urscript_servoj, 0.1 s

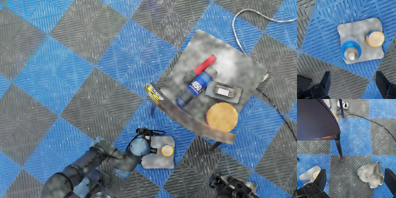R joints -73 -55 -112 -76 82 14, 378 -296 320, 47 -1 -88, -1 -100 1, 87. L joints -93 -91 -148 -31 90 -26, 300 81 -100, 0 0 -100, 37 -93 0, 70. Camera 319 -59 1617, 13 15 -98, 53 -84 -6
servoj([-1.2820, -0.9536, -1.9616, -1.3218, 1.4303, 0.2472]) # right
rq_move(1) # right
servoj([-1.6221, -1.5820, -2.5861, -0.5437, 1.5729, -0.4455]) # left
rq_move(51) # left

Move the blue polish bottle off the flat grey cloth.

servoj([-1.6224, -1.6711, -2.6028, -0.4377, 1.5719, -0.4458]) # left
